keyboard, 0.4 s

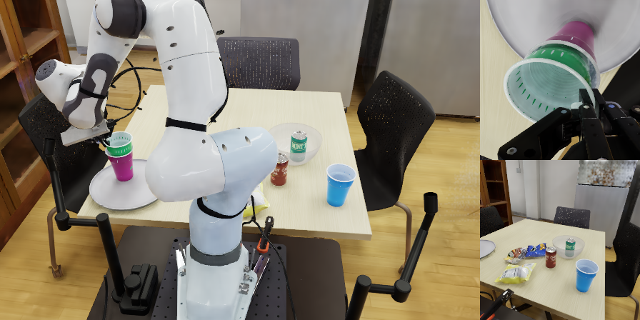R -437 766 1125, 19 91 37, -94 28 -20, 7. Camera 919, 0 60 80, 100 0 0

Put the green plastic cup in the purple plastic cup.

-
